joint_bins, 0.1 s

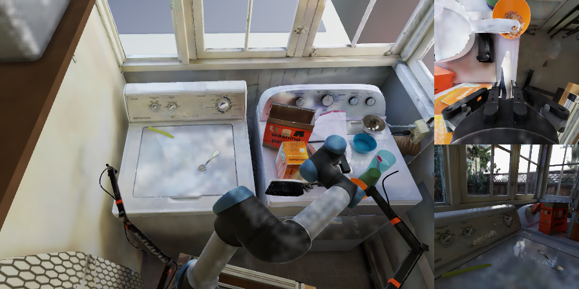R joints -230 -63 83 -114 -93 35, 526 -443 135, 1 -8 -100, -100 -8 0, 23. Camera -60 4 1242, 58 1 -81, 0 -100 -1

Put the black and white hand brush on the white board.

128 134 127 122 128 130 0
